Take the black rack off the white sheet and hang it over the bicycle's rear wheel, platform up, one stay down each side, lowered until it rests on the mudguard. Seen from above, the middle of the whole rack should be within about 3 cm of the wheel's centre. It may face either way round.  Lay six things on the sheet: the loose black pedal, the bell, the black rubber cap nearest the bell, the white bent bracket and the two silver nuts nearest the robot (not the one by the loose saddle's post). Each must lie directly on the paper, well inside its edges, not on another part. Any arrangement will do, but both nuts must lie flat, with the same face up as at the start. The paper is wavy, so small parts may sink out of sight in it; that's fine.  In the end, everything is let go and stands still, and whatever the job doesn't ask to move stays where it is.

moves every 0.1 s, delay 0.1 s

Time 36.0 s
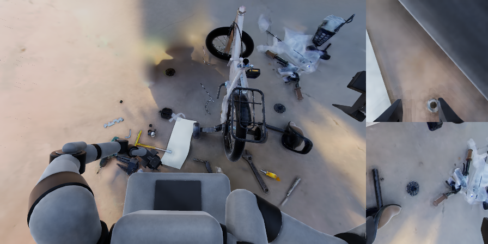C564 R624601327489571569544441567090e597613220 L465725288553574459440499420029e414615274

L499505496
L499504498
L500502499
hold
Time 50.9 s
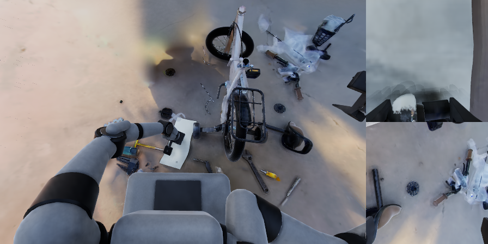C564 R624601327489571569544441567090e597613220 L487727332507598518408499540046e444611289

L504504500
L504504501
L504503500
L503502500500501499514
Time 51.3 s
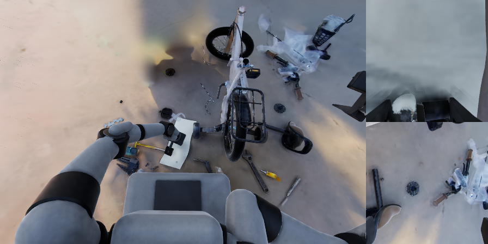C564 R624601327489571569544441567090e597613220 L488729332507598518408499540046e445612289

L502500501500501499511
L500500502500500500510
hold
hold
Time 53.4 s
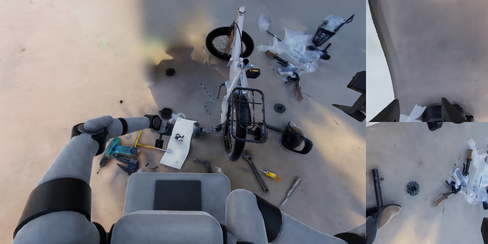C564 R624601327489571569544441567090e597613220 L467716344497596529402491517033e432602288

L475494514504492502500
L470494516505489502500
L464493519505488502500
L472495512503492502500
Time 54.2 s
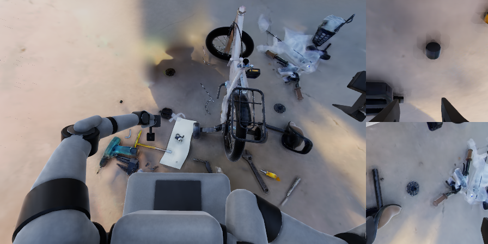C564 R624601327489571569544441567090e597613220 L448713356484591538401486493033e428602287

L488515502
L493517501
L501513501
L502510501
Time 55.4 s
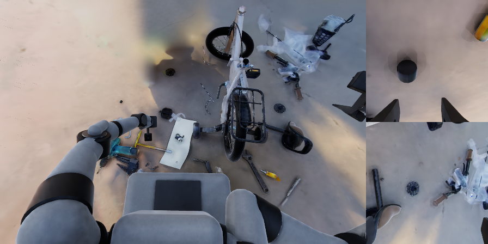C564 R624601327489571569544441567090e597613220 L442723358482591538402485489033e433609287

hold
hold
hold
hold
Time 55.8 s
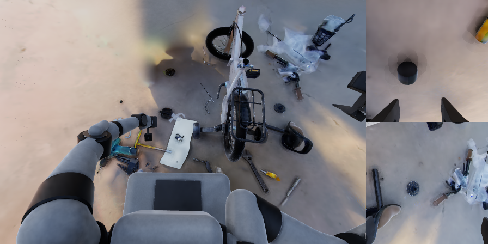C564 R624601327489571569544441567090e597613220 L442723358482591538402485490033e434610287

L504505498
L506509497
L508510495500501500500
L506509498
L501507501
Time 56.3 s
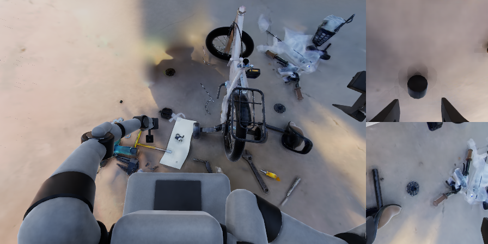C564 R624601327489571569544441567090e597613220 L444726356482591537402485490033e435612287

L500506501
L500505499
L501505500
L501505500
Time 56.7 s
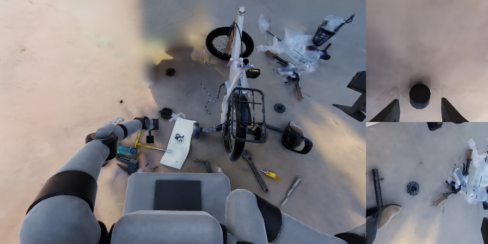C564 R624601327489571569544441567090e597613220 L444729356482591537402485491033e437614287

L501505500
L501503500500500499466
L501501501500500499466
L500500501500500500480
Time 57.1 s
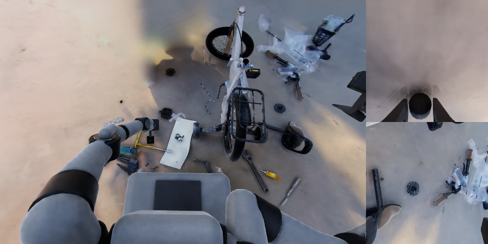C564 R624601327489571569544441567090e597613220 L444730356483591538402485490016e438615287

L500500501500500500485
L501500500500500500485
L500500500500500500485
hold
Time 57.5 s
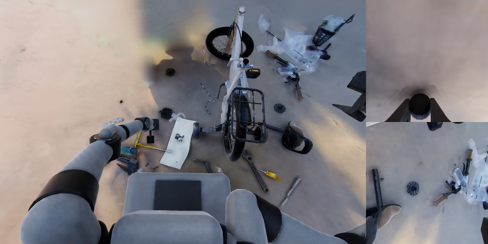C564 R624601327489571569544441567090e597613220 L444730357483591537402485490016e437614287

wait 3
L499492500
L499484500
L506475495501499501490
L508470490501496502490
L518479482500492501490
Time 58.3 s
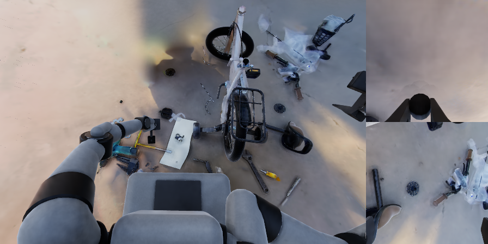C564 R624601327489571569544441567090e597613220 L449723353483591537402486489016e432610286

L520489480501489501490
L523495477500489500490
L525499473499490500490
L522499475500490501490
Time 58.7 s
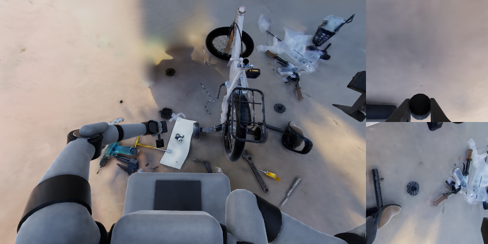C564 R624601327489571569544441567090e597613220 L459719345478591535404486475016e428607286

L524501473500490501490
L516502481499494500490
L516502481499494500490
L521501478499492500490
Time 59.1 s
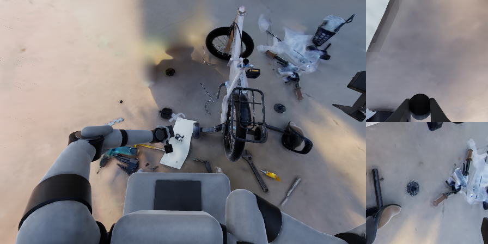C564 R624601327489571569544441567090e597613220 L466719338473591533408486464016e429609285

L529502471499491500490
L522503478498495500490
L521502480499494500490
L521500479500491500490
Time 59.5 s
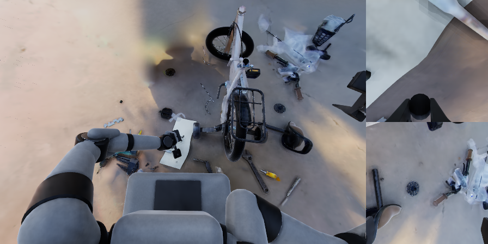C564 R624601327489571569544441567090e597613220 L475719330470591530412486455016e431612285

L527502471499490500490
L524502477498495499490
L522503479498493499490
L518503480499489501490
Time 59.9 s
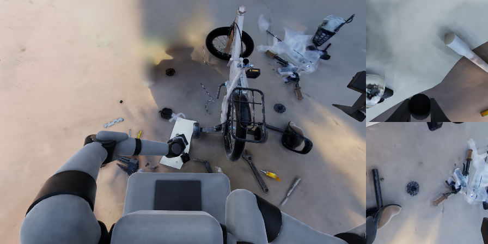C564 R624601327489571569544441567090e597613220 L483719322468591526417487446016e436616285

L521505476499489501490
L520503482499494499490
L511508489
L504512494
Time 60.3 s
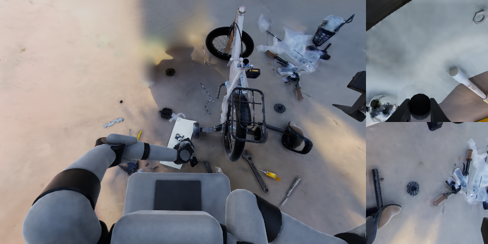C564 R624601327489571569544441567090e597613220 L490721315466592522423486437016e440621284

L504513493
L508510493
L507508495
L504507497
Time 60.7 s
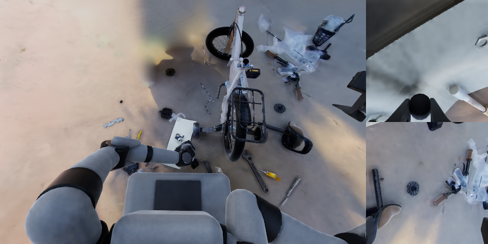C564 R624601327489571569544441567090e597613220 L492725313465591521424485437016e443624283

L503505497
L503505497
L503505498
L503505498
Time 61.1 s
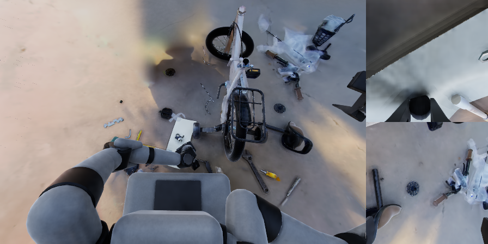C564 R624601327489571569544441567090e597613220 L492727312465591521424485437016e444625282

L503504498
L503502499501500500514
L501501500501500500512
L500501500500501500510
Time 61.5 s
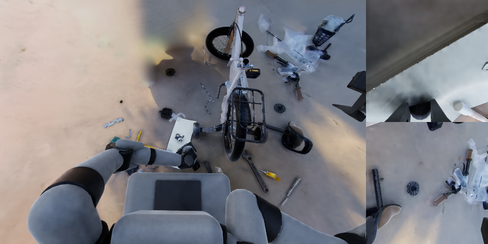C564 R624601327489571569544441567090e597613220 L493728312465591521424485436025e445626282

hold
hold
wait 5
L500491500
L500483500
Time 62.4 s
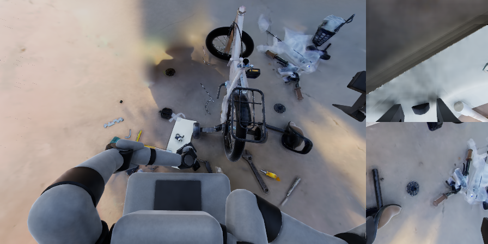C564 R624601327489571569544441567090e597613220 L493728311465591522423486437026e444625282

L492478504501497500500
L481478509502493500500
L475487509502486499500
L478493508503482497500
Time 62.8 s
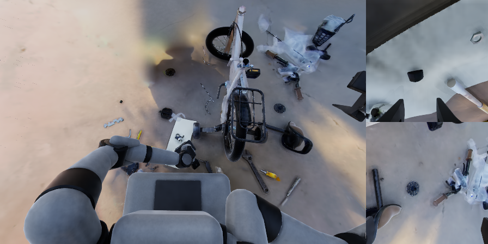C564 R624601327489571569544441567090e597613220 L489720314465591522428489432026e440622283

L484496506504480496500
L485499503504481495500
L483500504504480495500
L480500506504480495500
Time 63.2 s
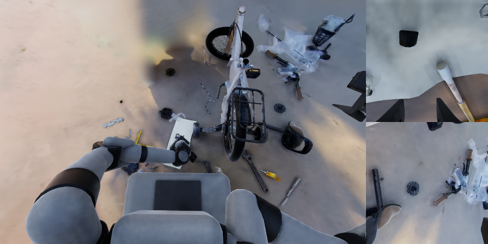C564 R624601327489571569544441567090e597613220 L483719317465592519445497416026e436623282

L478500506504480495500
L478500505504481495500
L478501505503480495500
L478501505503480495500
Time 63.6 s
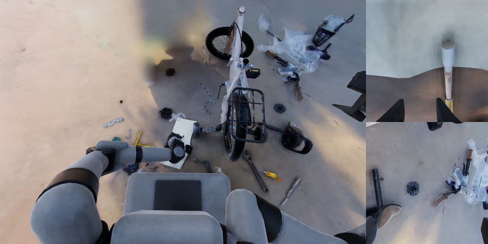C564 R624601327489571569544441567090e597613220 L474719321467593516472507404026e431626279

L478500506504480496500
L478501505504481496500
L479501505503481495500
L478501505503480495500
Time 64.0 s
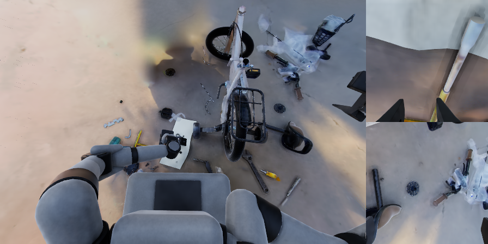C564 R624601327489571569544441567090e597613220 L466718325469594514499514401026e427629275

L477501505504480495500
L479501504504481495500
L479502503503481495500
L479502504503480495500
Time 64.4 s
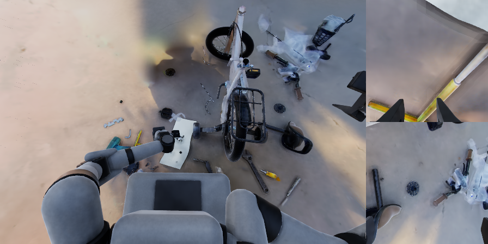C564 R624601327489571569544441567090e597613220 L457718328472595512526520405026e424634271

L479501505504480495500
L479502504504481495500
L480502504503481495500
L479502504503481495500
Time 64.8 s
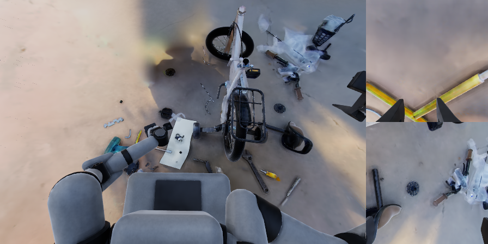C564 R624601327489571569544441567090e597613220 L450717332475596512548523415026e423639267

L481501505504481495500
L482501505504481495500
L485502505504481494500
L485501505504481494500
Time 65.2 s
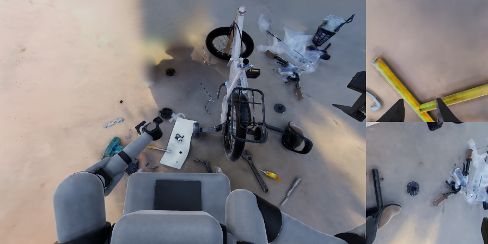C564 R624601327489571569544441567090e597613220 L440717335477597512570525433026e424644262

L484501505504481494500
L484501506504481494500
L484501507504481494500
L485501506504481494500
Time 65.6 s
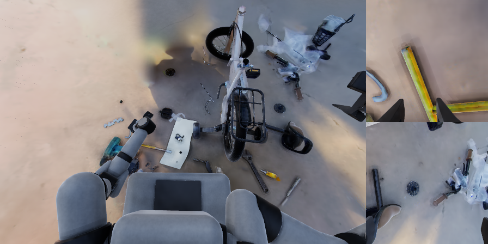C564 R624601327489571569544441567090e597613220 L431716340481597513588523458026e429649260

L485502505504480495500
L486503505504480495500
L489503505504481494500
L489502506505482494500
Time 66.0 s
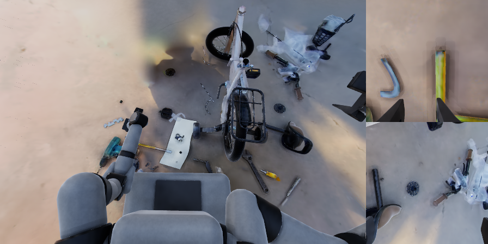C564 R624601327489571569544441567090e597613220 L423717342483598514597519485026e438652261

L490502506505482495500
L490503505505481495500
L493504505504481494500
L493503506504482494500
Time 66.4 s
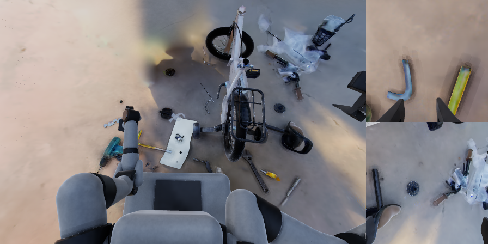C564 R624601327489571569544441567090e597613220 L418718344485597516599514509026e447652264

L495506509503490496500e524488518
L496508510503497498500e514489515
L500511507
L498510503
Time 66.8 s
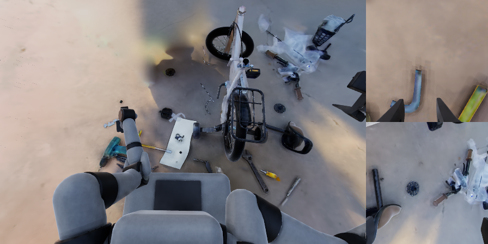C564 R624601327489571569544441567090e597613220 L414721346486597518597511521026e455649270

L496507503
L497504505
L498503504
L498503503
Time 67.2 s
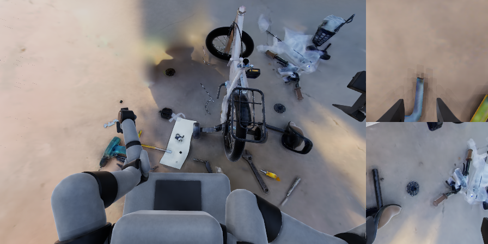C564 R624601327489571569544441567090e597613220 L413725347486597518597510521026e454647272

L497503503
L497504502
L497503503
L498500502
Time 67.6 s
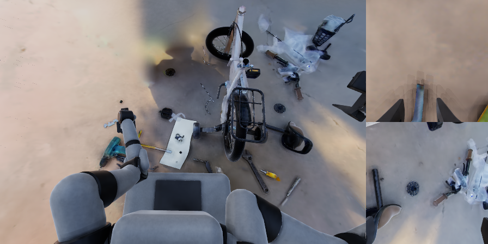C564 R624601327489571569544441567090e597613220 L412726347486597518597510520026e454646273

L499499501
hold
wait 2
L498501502500505499500
L497503504500511499500
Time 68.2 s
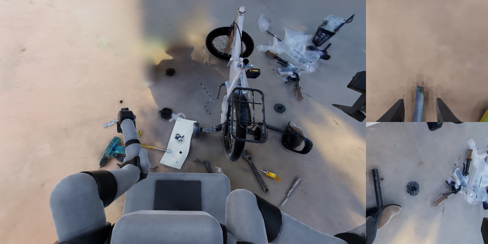C564 R624601327489571569544441567090e597613220 L412727348488598518598509519026e453646273

L495505502500508501500
L496508497
L499509496
L499507498
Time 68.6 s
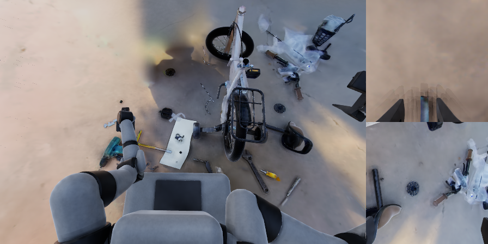C564 R624601327489571569544441567090e597613220 L411729348488597519599510512026e450646273

L500504502
L500503503
L501502502
L501501501500500499474
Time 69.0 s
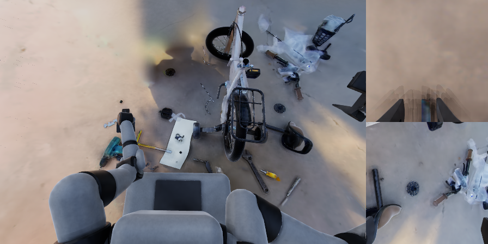C564 R624601327489571569544441567090e597613220 L411730348488597519599510511026e450645274

L501500501500500499474
L501500501500500499487
L501499501501500499495
L500500501501500500495
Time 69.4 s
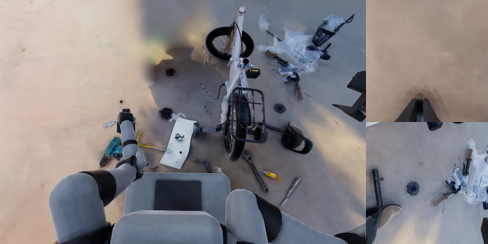C564 R624601327489571569544441567090e597613220 L411730348488598519599510511006e450645274

L500500501500500500495
hold
hold
hold
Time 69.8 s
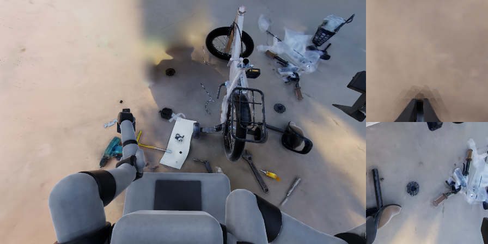C564 R624601327489571569544441567089e597613220 L411731349489598519599510511006e450645274

hold
L500492499
L500483500
L511477497500503500495
L522477493500506500495
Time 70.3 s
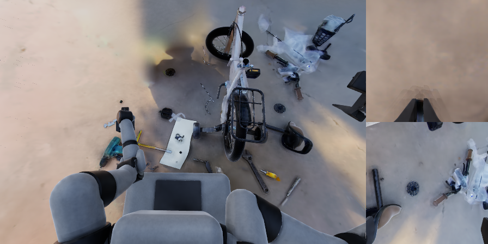C564 R624601327489571569544441567090e597613220 L412724350488597520599510511006e450648270

L530489486499511500495
L532499483498516500495
L521505484498512500495
L519505485499510501495
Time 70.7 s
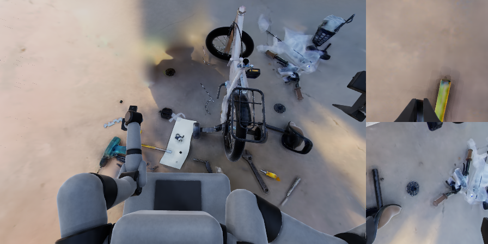C564 R624601327489571569544441567090e597613220 L426720346494597521599508493006e449655261

L525501487499512501495
L534501488499514500495
L533503486499514500495
L530503485499514501495e498507482
